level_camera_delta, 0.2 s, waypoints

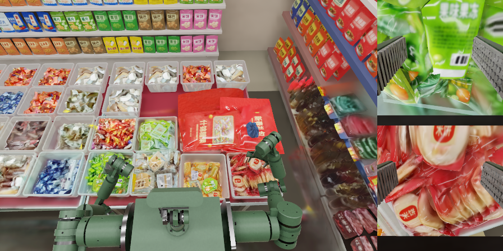R 406 1187 509, 2 100 5, 92 0 -40, 82. L -459 1276 472, -26 96 14, 97 26 -1, 67. Camera 1403, 0 83 55, 100 0 0

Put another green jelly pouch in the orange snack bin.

R499500501499500500503 L506512498491500500499
